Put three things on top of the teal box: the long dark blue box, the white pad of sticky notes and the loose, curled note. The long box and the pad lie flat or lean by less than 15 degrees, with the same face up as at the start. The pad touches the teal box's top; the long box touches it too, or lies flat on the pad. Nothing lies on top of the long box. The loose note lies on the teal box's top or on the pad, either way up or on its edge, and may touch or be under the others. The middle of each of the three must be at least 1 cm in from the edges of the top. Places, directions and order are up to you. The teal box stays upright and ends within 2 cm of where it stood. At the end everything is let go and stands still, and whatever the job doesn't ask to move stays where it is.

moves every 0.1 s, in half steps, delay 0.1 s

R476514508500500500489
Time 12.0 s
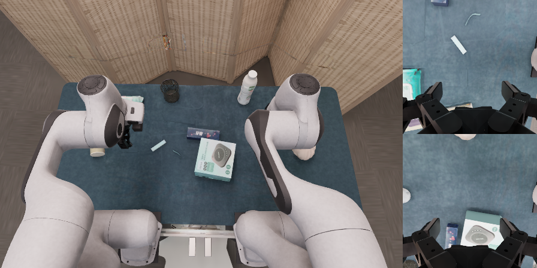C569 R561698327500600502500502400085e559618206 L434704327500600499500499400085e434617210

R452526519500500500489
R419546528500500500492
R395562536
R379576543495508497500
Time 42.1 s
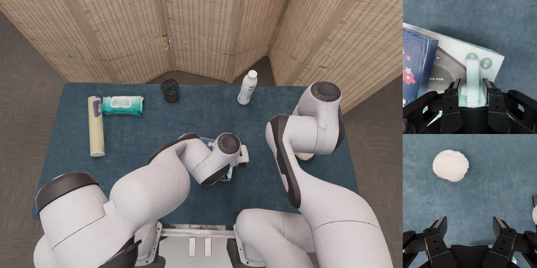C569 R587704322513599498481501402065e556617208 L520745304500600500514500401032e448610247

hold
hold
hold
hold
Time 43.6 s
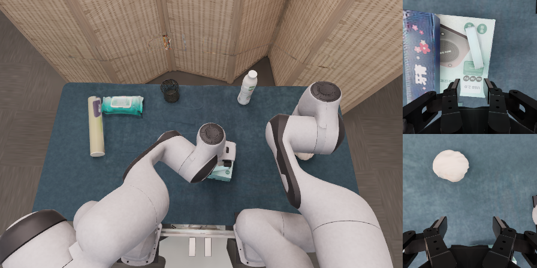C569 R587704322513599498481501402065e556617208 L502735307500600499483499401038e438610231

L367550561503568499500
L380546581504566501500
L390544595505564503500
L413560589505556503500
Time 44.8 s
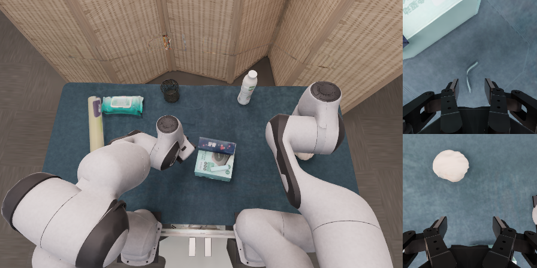C569 R587704322513599498481501402065e556617208 L473756323500600499432500427038e440609252

L502510523
L502510523
L500510522
L500512519
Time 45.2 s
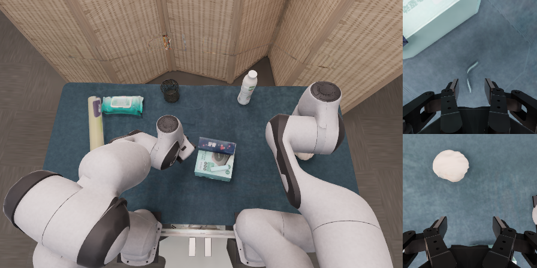C569 R587704322513599498481501402065e556617208 L473756324500600500432500427038e440609253

L501510513
L503508507
L503504502
hold
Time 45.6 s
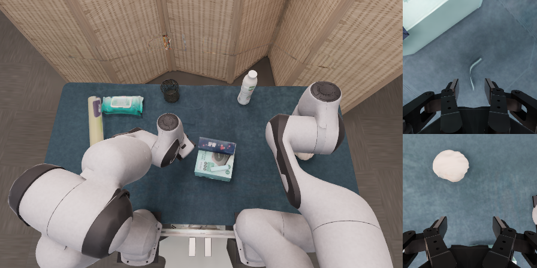C569 R587704322513599498481501402065e556617208 L473758326500600499431500427038e441610256

L502496497
L502496497
L501496496
L499496497
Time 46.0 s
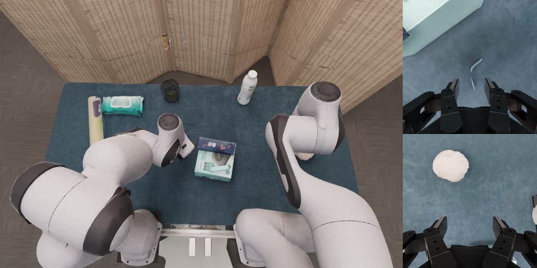C569 R587704322513599498481501402065e556617208 L473758326500600499431499428038e441610257

L499496497
L498496499
L498496499
L498496499
L499496497
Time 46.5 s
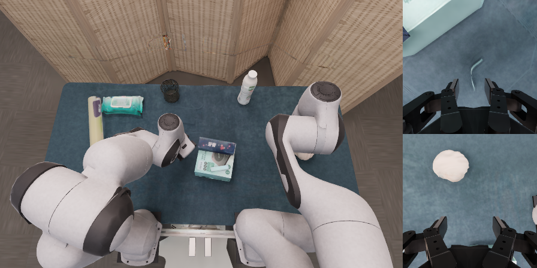C569 R587704322513599498481501402065e556617208 L473758326500600499431500427038e441610257

L499496497
L498498496
L498498496
L496500495
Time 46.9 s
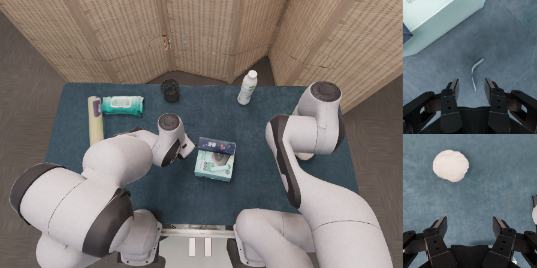C569 R587704322513599498481501402065e556617208 L474757326500600500432500427038e441610256

L496500495
L498500496
hold
hold
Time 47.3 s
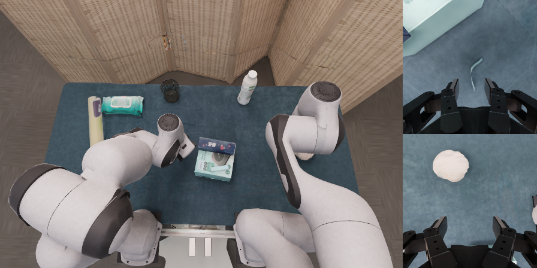C569 R587704322513599498481501402065e556617208 L473757326500600500432500427038e441610256

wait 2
L501514496500502500500
L502526494
L503544492500504500500
L504558493500506500500
L507566497
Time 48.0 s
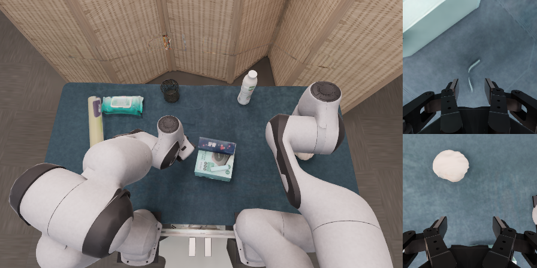C569 R587704322513599498481501402065e556617208 L473760324499600501430500428038e442610258

L506568502
L507560504
L507550507
L507536512
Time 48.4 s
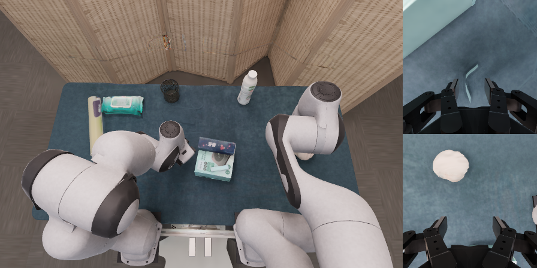C569 R587704322513599498481501402065e556617208 L473767323499600500429499429038e443612265

L507526514
L506518516501498498462
L505516518501498498462
L503516517501498498466
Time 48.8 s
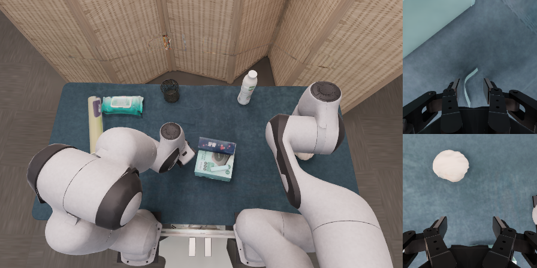C569 R587704322513599498481501402065e556617208 L473768323499600500429500429026e444612268

L505516515498500499474
L504516512498500499483
L506512509498500499492
L504508505
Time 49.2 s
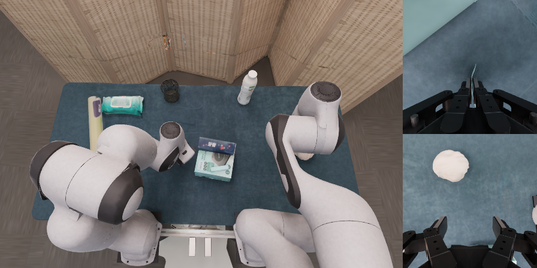C569 R587704322513599498481501402065e556617208 L473770324500600500430500429003e444613270

L503504502
hold
hold
L499496497
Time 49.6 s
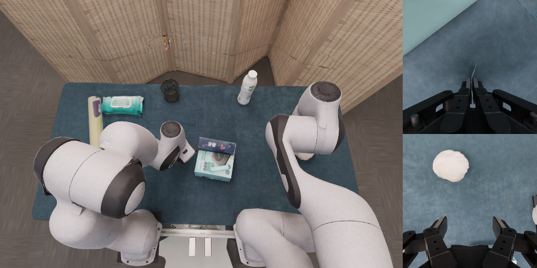C569 R587704322513599498481501402065e556617208 L474771325500600500430500428002e445614271

L499496497
L499474497
L499450497
L499418497
L499392494
L498406492
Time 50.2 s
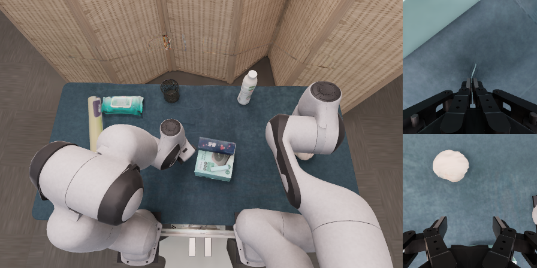C569 R587704322513599498481501402065e556617208 L474765326500600500430500429002e444612266

L498432489
L497460483
L495482478
L494492477
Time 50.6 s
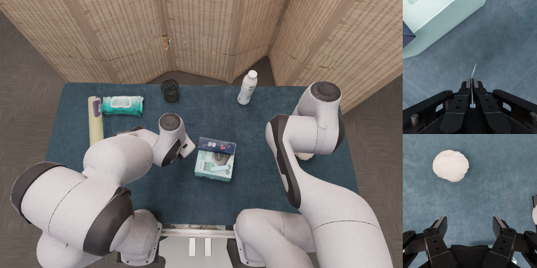C569 R587704322513599498481501402065e556617208 L474757327500600502429501429002e441610257

L494494477
L495492482
L495490490
L495490497
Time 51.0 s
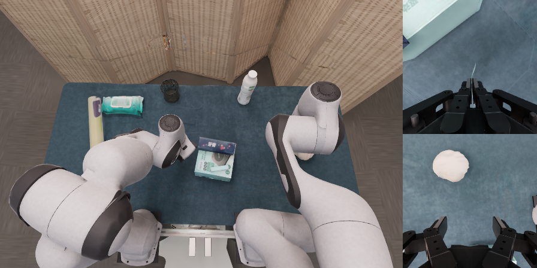C569 R587704322513599498481501402065e556617208 L474757324500600499430500429002e441610255

L496494499
L496498502
L498502503
L499504502
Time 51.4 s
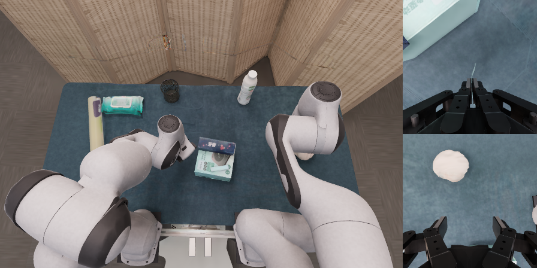C569 R587704322513599498481501402065e556617208 L474756324500600500430500429002e441609253

L501504503
L502504501
L502504501
L502504501
L502504501
L502504501
L502504501
L502504501
L502504501
L502502504
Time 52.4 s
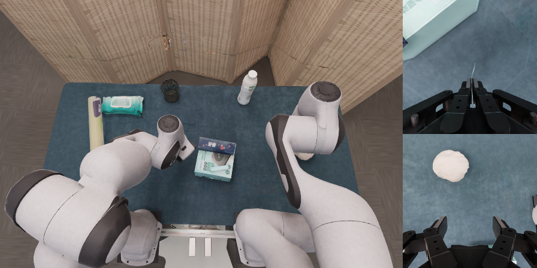C569 R587704322513599498481501402065e556617208 L473756324500600500430500429002e441609253

L502500504
L504500505
L503498507
L503498507
L502500504
hold
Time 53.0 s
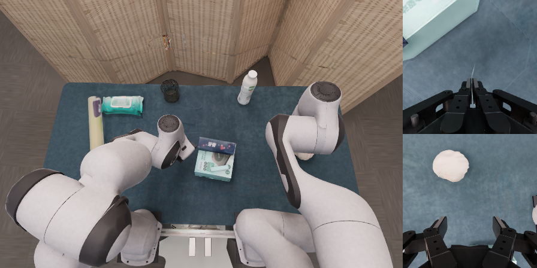C569 R587704322513599498481501402065e556617208 L474756324500600500430500429002e441609253

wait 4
L502470497502502501498
L505442492502504501498
L524418468500516500498
L539402440500526500498
L566406410501540498498
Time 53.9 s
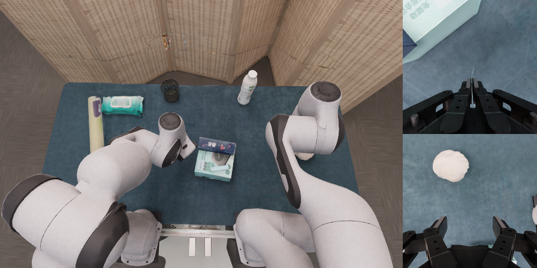C569 R587704322513599498481501402065e556617208 L476750323499600499426499433002e439609247

L585416388503550499498
L598426397503554499498
L604432415501554498498
L594440451501546498498
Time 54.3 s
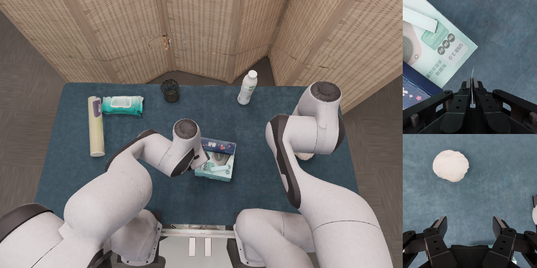C569 R587704322513599498481501402065e556617208 L492739311500600501411500455002e435609234

L588446486498540499498
L563484503497530501498
L545522508494522501498
L522554503493514503498
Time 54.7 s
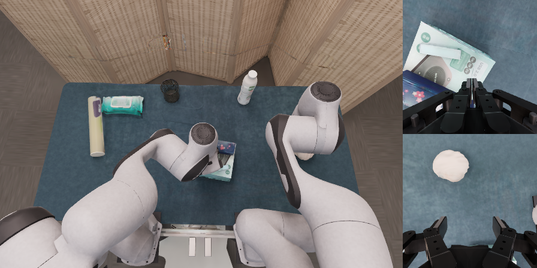C569 R587704322513599498481501402065e556617208 L504734310502600503404502471002e435609235

L509568501495508504498
L504560501
L502544501
L499526502
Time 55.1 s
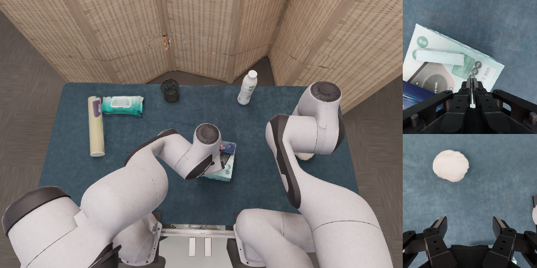C569 R587704322513599498481501402065e556617208 L505743310501600500403501474002e440609242

L498510503
L498502503
L496498502
L496498502
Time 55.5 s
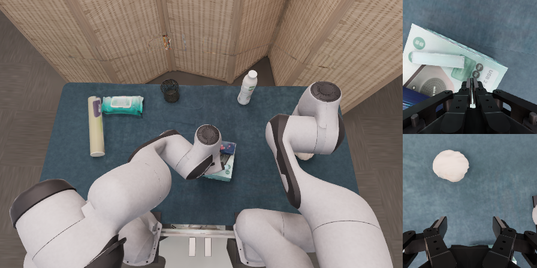C569 R587704322513599498481501402065e556617208 L506744310501600499403501474002e441609244

L496498502
L496500502502500501522
L496500502502498501522
L497500501502498501519
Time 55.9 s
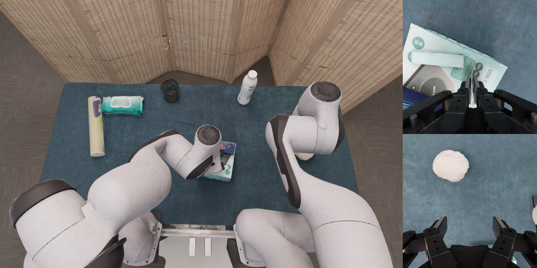C569 R587704322513599498481501402065e556617208 L505744310500600500403500475013e441609244

L498500499500498500510
hold
hold
hold
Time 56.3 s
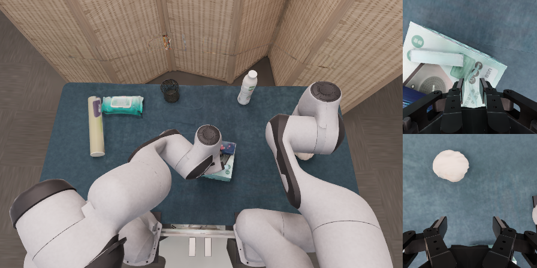C569 R587704322513599498481501402065e556617208 L505744310500600500403500475023e441609243

hold
L498480499
L498460499
L498424499
L498394496
L498372496
L497364493
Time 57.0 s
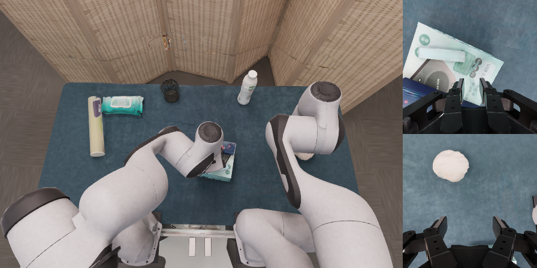C569 R587704322513599498481501402065e556617208 L505734311499600501403499474023e437609238

L498398489
L497438486
L497472483495502497500
L498490482492502497500
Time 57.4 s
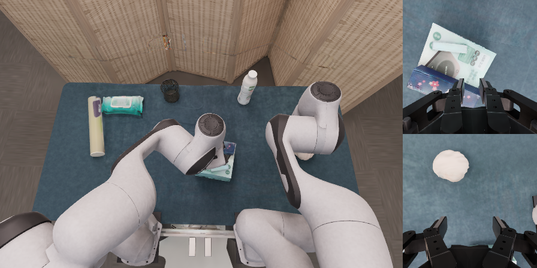C569 R587704322513599498481501402065e556617208 L505722312499600504404500473023e433610230

L499496483492502497500
L499496483492504497500
L499496487495504497500
L498494492
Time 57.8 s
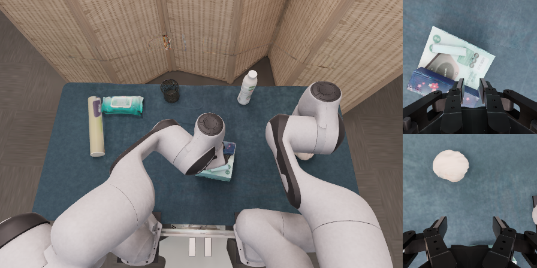C569 R587704322513599498481501402065e556617208 L505722311500600501404500474023e432610230

L498494496
L498496496
hold
hold
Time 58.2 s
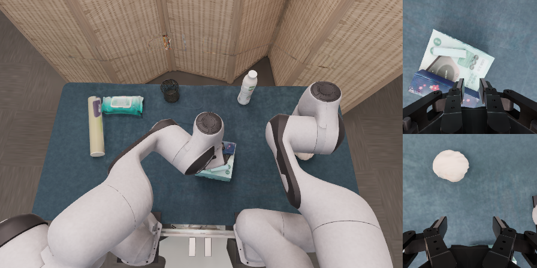C569 R587704322513599498481501402065e556617208 L505721310501600500403501475023e431610229

hold
L497504501
hold
hold
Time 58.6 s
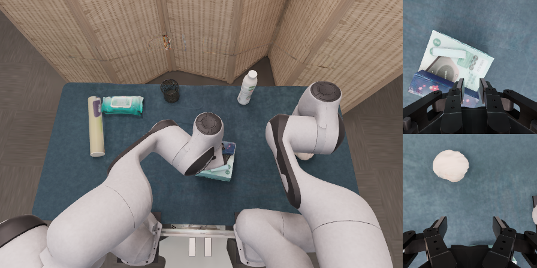C569 R587704322513599498481501402065e556617208 L505722310501600500403501475023e431610229

hold
hold
hold
hold
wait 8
